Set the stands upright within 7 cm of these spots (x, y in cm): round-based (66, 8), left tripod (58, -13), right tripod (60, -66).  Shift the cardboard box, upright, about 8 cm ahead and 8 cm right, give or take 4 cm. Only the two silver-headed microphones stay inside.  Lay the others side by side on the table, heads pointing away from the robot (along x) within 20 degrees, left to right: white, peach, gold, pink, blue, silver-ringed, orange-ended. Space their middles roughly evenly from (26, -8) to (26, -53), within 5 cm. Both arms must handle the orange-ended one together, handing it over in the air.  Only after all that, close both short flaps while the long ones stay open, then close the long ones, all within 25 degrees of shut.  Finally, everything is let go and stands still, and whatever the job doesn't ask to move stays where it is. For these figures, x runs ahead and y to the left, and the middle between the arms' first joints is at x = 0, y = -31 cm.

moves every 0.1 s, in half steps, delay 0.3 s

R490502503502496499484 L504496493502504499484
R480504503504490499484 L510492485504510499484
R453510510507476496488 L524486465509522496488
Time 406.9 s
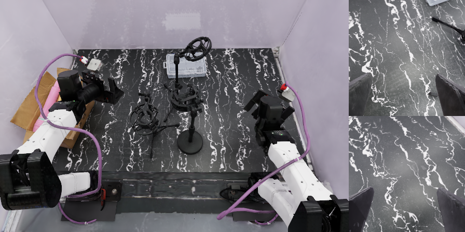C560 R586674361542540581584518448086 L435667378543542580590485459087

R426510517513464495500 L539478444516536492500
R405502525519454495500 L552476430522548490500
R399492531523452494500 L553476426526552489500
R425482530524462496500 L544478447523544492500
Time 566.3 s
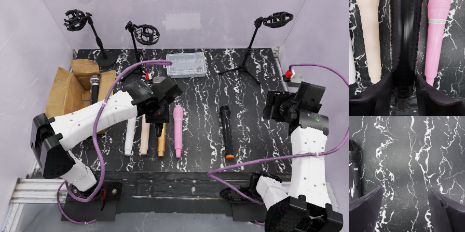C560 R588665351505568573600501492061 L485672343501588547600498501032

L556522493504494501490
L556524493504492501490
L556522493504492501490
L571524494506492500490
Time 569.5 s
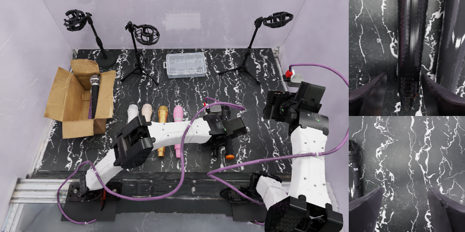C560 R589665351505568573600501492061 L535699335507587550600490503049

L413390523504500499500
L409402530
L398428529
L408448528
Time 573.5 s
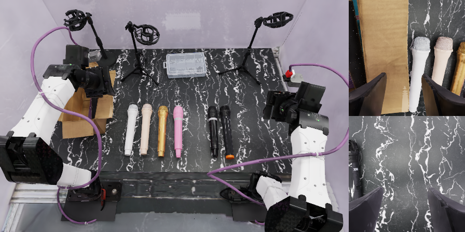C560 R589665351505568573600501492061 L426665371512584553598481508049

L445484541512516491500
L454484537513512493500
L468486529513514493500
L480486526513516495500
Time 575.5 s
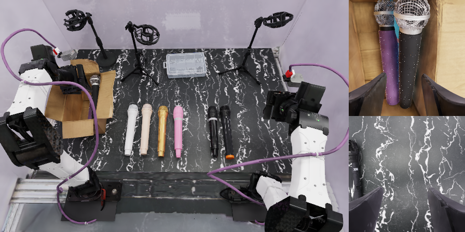C560 R589665351505568573600501492061 L404671379517582554597477504049

L502490508
L502496501
hold
hold
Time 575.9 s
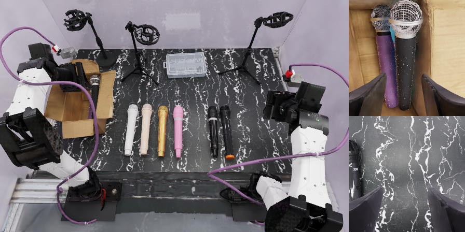C560 R589665351505568573600501492061 L404668381520580557597475500049

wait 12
L499508504
L500514508
L501530520
L504542530500502500500
L503536528
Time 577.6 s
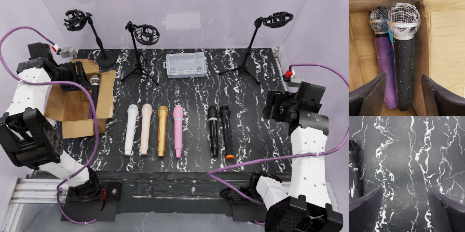C560 R589665351505568573600501492062 L404668381521579557597474500049

L508542521
L513542511
L514544507
L515544502
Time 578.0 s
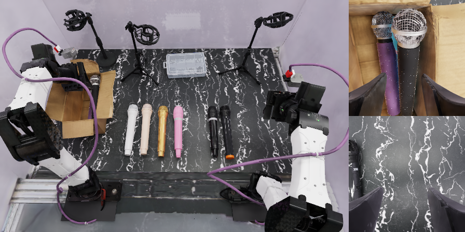C560 R589665351505568573600501492062 L403672384521580557597474500049

L511540503
L513538503
L513538501
L513536501
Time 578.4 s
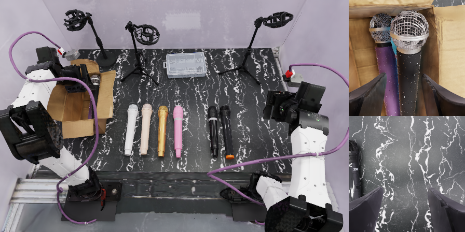C560 R589665351505568573600501492062 L405676385521579557597475499049

L512538499
L512536497
L510530497
L510524497
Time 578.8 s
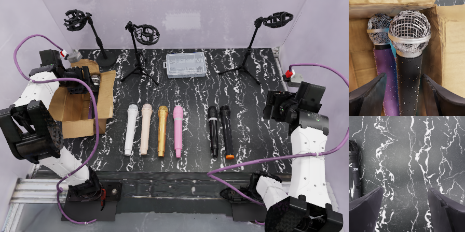C560 R589665351505568573600501492062 L405679385521579558597475499049

L508520498
L508520498
L507520496
L507520496
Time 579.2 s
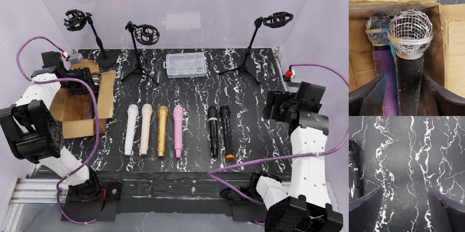C560 R589665351505568573600501492062 L406681385521579558597475499049

L507520496
L505514495
L501506498
hold
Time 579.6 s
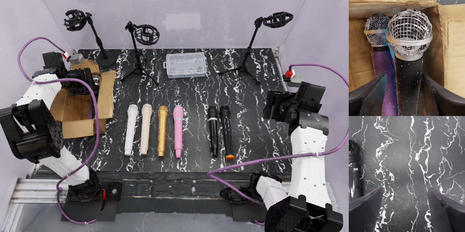C560 R589665351505568573600501492062 L406682385521579557597474499049

L500496500
hold
hold
L500496500
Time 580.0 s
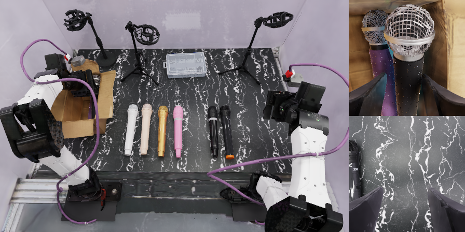C560 R589665351505568573600501492062 L407684385521580557597474500049

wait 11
L500498500502500499460
L500496500502500499460
L498498501502500501461
L498498501502500499465
L500498500502500499465
L500498500502500499465
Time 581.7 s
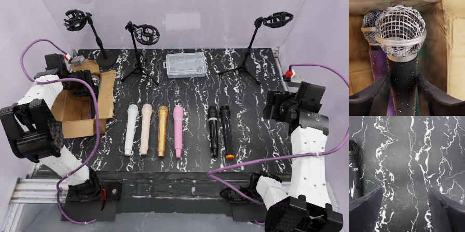C560 R589665351505568573600501492062 L407684385521580557597474500036

hold
hold
L500496500
L500492500
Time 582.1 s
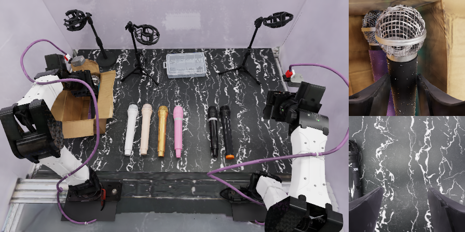C560 R589665351505568573600501492062 L407683385521579557597474500036

L498472501
L498452501498500501490
L492442500498498507490
L484432500496496516490
L468450496496488530490
L455466493494484541490
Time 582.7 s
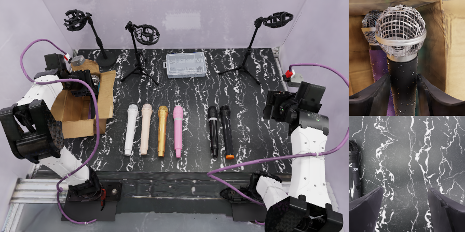C560 R589665351505568573600501492062 L407681385521579557597474500036

L448478493492480550490
L440482493494478555490
L433482495492476558490
L429480496495474559490
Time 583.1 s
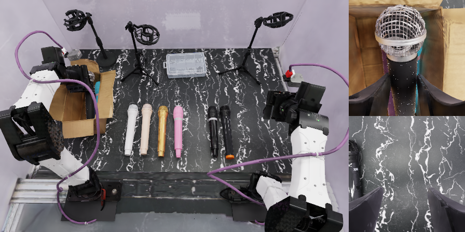C560 R589665351505568573600501492062 L402676385506582557599488506036

L435482496496478555490
L440482499499480550490
L455498502497486536490
L468514502494490524490
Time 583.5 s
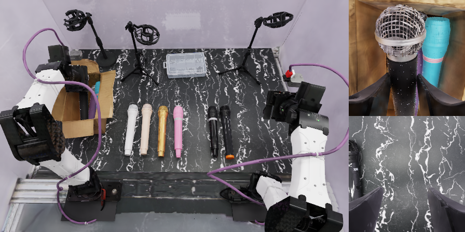C560 R589665351505568573600501492062 L396676384481583553598512515036

L478530504491494515490
L485544504490496511490
L489558505486498508490
L488568503483498507490
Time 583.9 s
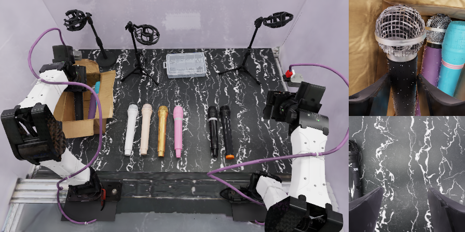C560 R589665351505568573600501492062 L392676384469580551595524520036

L486566504483498507490
L488564503485498506490
L488558503485500506490
L490558503485500506490
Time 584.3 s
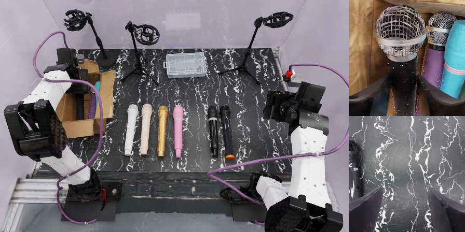C560 R589665351505568573600501492062 L391683384469583547595526518036

L490546503487500505490
L490536501491498504490
L492524500493498506514
L492518500495498505507
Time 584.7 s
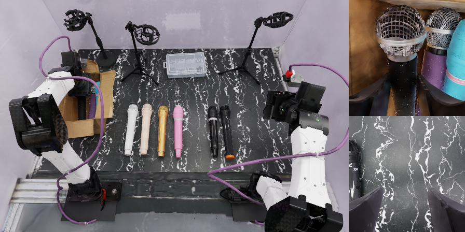C560 R589665351505568573600501492062 L391689384469585543595526517036

L492518500493498506506
L493518498493498506500
L495518497493500504500
L497514497494500502500
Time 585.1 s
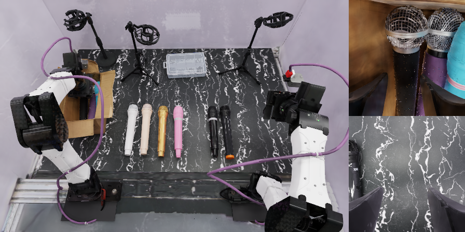C560 R589665351506568573600501492062 L391690384468585543595527517043

L498506499
L498498499
L500492500
L511456501
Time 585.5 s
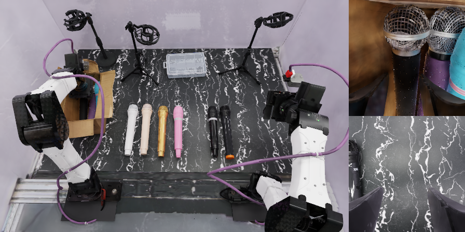C560 R589665351506568573600501492062 L390692384467585541594529517043

L519424503
L528398505503502495504
L530388504507502488500
L526410489512502476500
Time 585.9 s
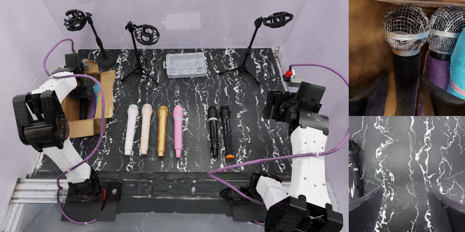C560 R589665351506568573600501492062 L391690384467586540594529516043

L524422481515504463500
L524436481523508453500
L519444485527508445500
L522450490530510442500
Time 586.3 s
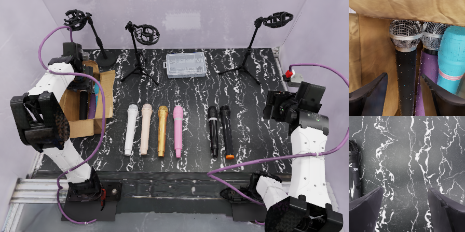C560 R589665351506568573600501492062 L394680386471586543596525514046

L530458490532514440500
L536462495534516439500
L535458499536518439500
L536452503538518440500
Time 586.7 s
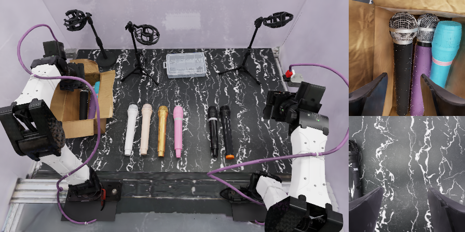C560 R589665351506568573600501492062 L393675384491585552599502515046

L536448505538518440500
L536448505534516450500
L535450505531514459500
L532454504523512471500
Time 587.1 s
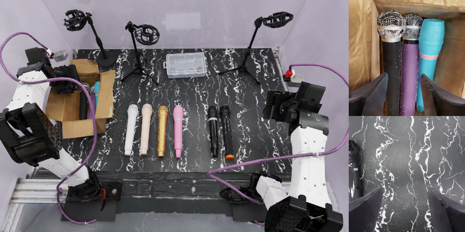C560 R589665351506568573600501492062 L394674383513578561596476511046

L530458503520510480500
L523460500515508486500
L520464499513506488500
L518464497512504491500
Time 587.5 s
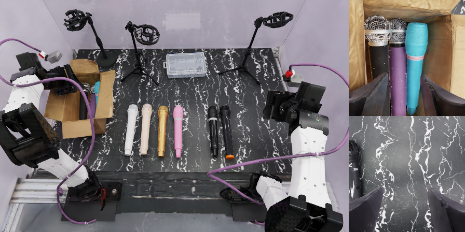C560 R589665351506568573600501492062 L396672384525571566593462506046

L514470496511504493500
L510478497507504494500
L506492500
L502504501
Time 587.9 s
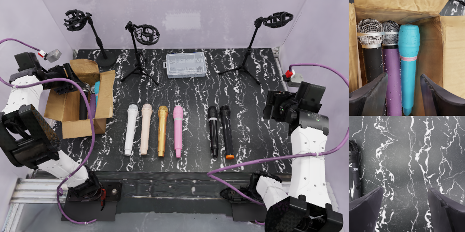C560 R589665351506568573600501492062 L397669384528567569591459503046

L500506500
L498508501
L498508501
L498508501
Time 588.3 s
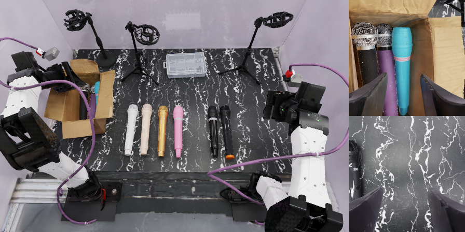C560 R589665351506568573600501492062 L398667384530565570591458500046

L498508501
L498508501
L498506501
L498504501
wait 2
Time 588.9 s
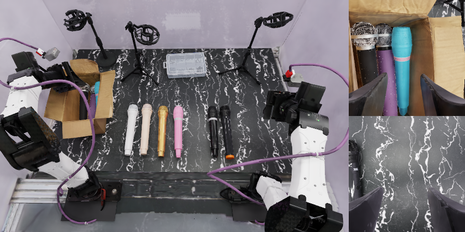C560 R589665351506568573600501492062 L398668384530565570590457500046

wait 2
L502504499501498504491
L506510500500496506491
L516532500501494510493
L527552499501492512500
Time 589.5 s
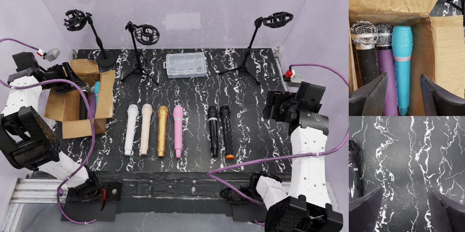C560 R589665351506568573600501492062 L398668384531565569590457501045

L535568499503494510500
L531562506509494510500
L514534515513494509500
L509526518515494509500
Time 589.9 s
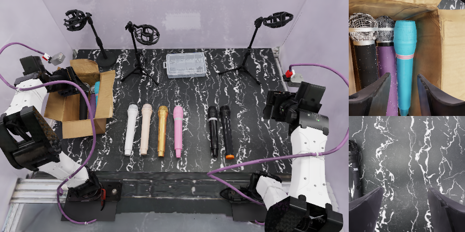C560 R589665351506568573600501492062 L402677382529570566591459504038

L509516520514494507500
L510520516512496505500
L513524509509496504500
L509522510509496504500
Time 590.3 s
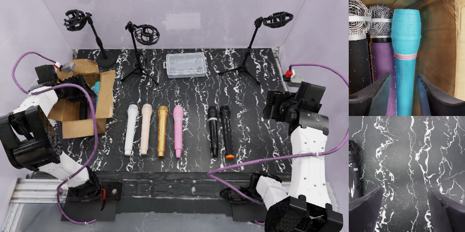C560 R589665351506568573600501492062 L405685382526570567592461505038

L508522508507496504500
L508516508507498502500
L506516509507498502500
L508520506
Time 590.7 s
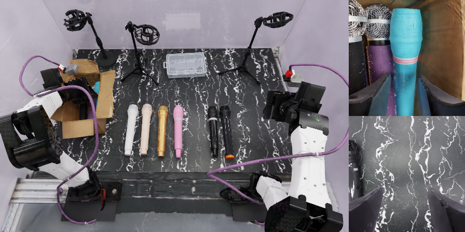C560 R589665351506568573600501492062 L407688382525569568592462505038

L509524504
L509524502
L509522502
L507518502
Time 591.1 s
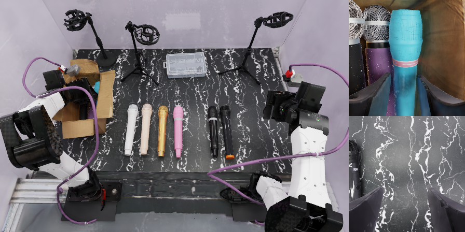C560 R589665351506568573600501492062 L407690383525568569593462504038

L506516500
L504516499
L503516497
L503516497
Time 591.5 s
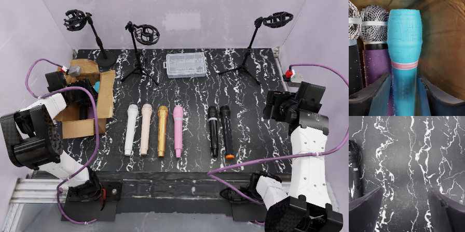C560 R589665351506568573600501492062 L408691384525567570593462503038

L503516497
L503516495
L502514493
L498512492
